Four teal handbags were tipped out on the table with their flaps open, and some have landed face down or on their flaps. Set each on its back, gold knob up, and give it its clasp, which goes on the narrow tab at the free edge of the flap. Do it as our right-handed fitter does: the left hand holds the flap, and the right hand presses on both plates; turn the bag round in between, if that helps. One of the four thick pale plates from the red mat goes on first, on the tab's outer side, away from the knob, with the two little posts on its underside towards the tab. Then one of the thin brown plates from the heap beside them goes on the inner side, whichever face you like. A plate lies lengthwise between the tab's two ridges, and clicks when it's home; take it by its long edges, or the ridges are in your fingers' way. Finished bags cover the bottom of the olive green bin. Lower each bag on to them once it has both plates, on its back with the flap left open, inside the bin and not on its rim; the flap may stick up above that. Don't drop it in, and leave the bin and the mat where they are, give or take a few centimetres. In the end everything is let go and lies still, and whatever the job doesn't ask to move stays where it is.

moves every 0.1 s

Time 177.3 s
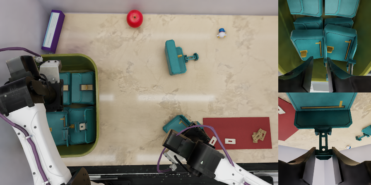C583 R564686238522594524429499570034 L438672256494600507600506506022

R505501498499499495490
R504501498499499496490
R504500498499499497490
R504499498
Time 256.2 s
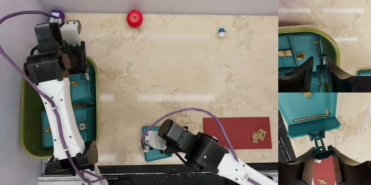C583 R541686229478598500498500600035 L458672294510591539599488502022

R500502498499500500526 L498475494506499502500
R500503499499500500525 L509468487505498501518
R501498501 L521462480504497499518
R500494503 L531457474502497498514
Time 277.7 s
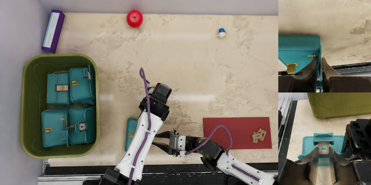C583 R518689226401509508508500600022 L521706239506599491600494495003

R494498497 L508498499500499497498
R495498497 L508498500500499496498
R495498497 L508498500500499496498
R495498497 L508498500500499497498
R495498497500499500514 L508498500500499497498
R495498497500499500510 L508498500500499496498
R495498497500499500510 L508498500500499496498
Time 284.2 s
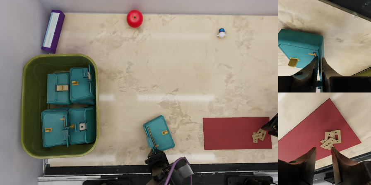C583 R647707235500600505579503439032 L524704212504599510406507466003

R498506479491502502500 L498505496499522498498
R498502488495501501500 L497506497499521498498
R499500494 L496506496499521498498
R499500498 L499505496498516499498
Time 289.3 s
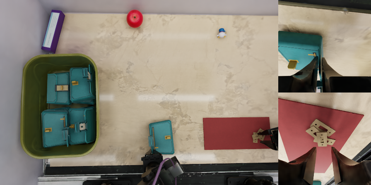C583 R645712227499600499524499403032 L523706211509599507401509491003

R500511503
R500510504
R500510503
R500511503
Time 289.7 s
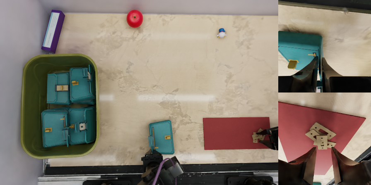C583 R645714227499600499524499403032 L523706211509599507401509491003

R500510503
R500509503
R500507503
R500506503
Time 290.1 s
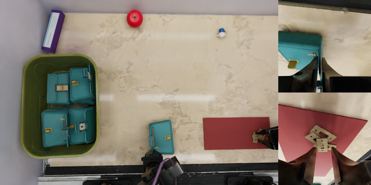C583 R645716227499600499524499403032 L523706211509599507401509491003

R500505502
R499505502
R499504501
R499502501
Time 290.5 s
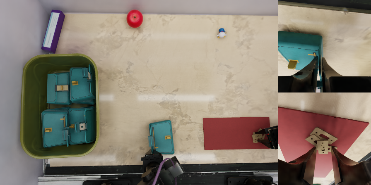C583 R645717227499600499524499403032 L523706211509599507401509491003

hold
hold
hold
hold
R500500500500499500468
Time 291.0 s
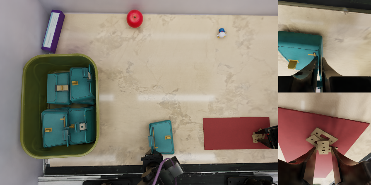C583 R645717227499600499524499403026 L523706211509599507401509491003

R500500500500499500468
R500500500500499500480
R500500500500499500482
R500500500500499500482
R500500500500499500482
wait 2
R500493500
R500487500
R497475500501497500490
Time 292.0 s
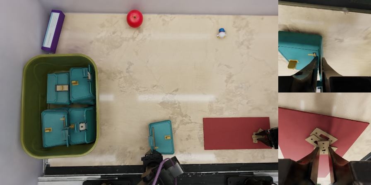C583 R645717227499600498524498403020 L523706211509599507401509491003

R494464502504495500490
R485460505510489500490
R476462506514484501490
R469471503515480502490
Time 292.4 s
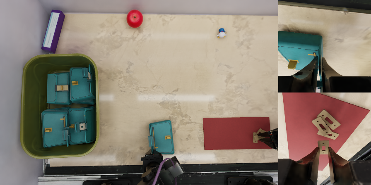C583 R641707228500600507534506406020 L523706211509599507401509491003

R466479500515478503490
R465487497514477504490
R466489499514477504490
R468489503516477503490
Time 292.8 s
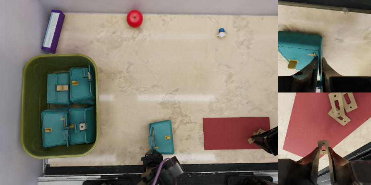C583 R632704227495598517551517416020 L523706211509599507401509491003

R469489506517476503490
R469489507518476503490
R469489508519476503490
R469489508519476504490
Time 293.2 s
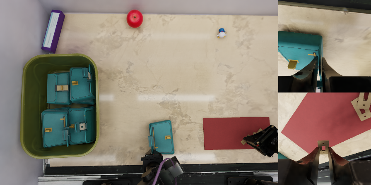C583 R623702226487595527569528433020 L522706211509599507401509491003

R469488509519476504490
R468488509519476504490
R468488510519476504490
R467487509520476505490
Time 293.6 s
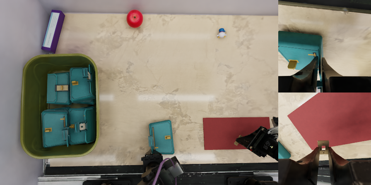C583 R613700226477590536581538456020 L522706211509599507401509491003

R468486510520476505490
R467485510521476506490
R466485511521475506490
R466485510521475507490
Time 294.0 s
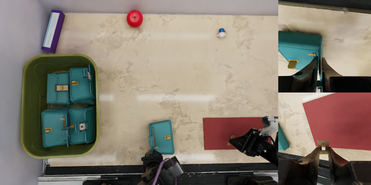C583 R603699226463583542587546484020 L522706211509599507401509491003

R465484511522475507490
R464482511522476507490
R463481511523475508490
R463480511524476508490
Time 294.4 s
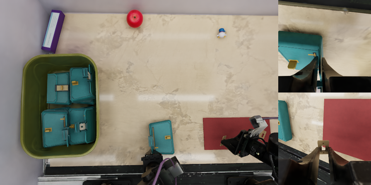C583 R594697226450575542585551511020 L522706211509599507401509491003

R463480510524476509490
R462479510524476509490
R462478510525476510490
R461477511525476510490
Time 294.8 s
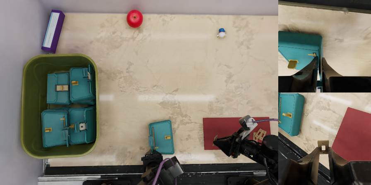C583 R584695226437565541577551537020 L522706211509599507401509491003

R461479509525476510490
R460477509525476511490
R460476508526476511490
R459475508526477512490
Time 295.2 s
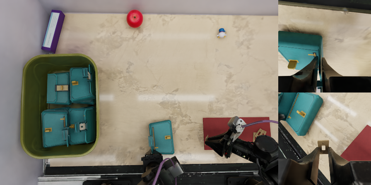C583 R575694226425555536564548560020 L522706211509599507401509491003

R459474507527477513490
R459474507527477513490
R459472507528477514490
R458471506529478515490
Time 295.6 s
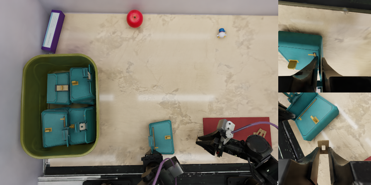C583 R564693226415545527546540579020 L522706211509599507401509491003

R458469505529478515490
R458468505530478516490
R457468504530478516490
R454467505530478517490
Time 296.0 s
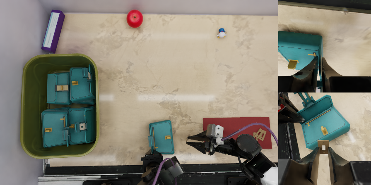C583 R554693225407534517527529592020 L522706211509599507401509491003

R451464505530478518490
R447462507529479519490
R449463507527481519490
R454466506523484517490
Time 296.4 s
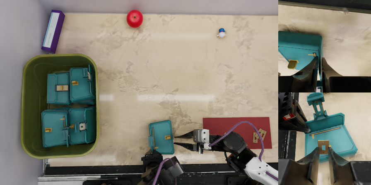C583 R541693225403524503507515599020 L522706211509599507401509491003

R465468505519488514490
R471471504515491512490
R474473504512492511490
R476478503510493509490
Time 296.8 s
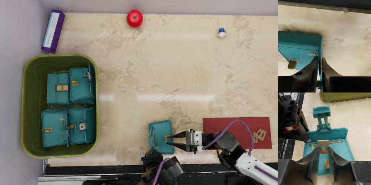C583 R535691225402519498500508600020 L522706211509599507401509491003

R479481503508494508490
R482481503508495508490
R482480503507495508490
R482480503507495508490
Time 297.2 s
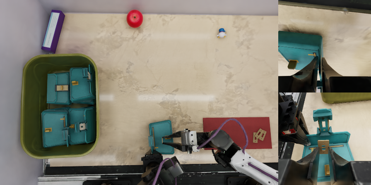C583 R531692225402518495496507600020 L522706211509599507401509491003

R482480503507495507490
R484480503507496507490
R487479503507497507490
R490480503506497507490
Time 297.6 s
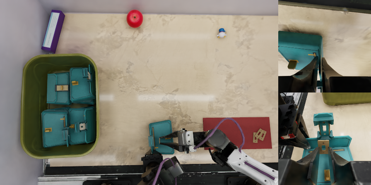C583 R528692224402518493494507600020 L522706211509599507401509491003

R492480504506498507490
R492480504506498507490
R492480504506498507490
R493481504506498506490
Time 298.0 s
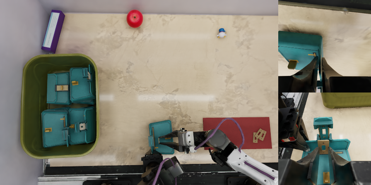C583 R527690225401515493493504600020 L522706211509599507401509491003

R495486502504498504490
R498493500502499502490
R500497499
hold
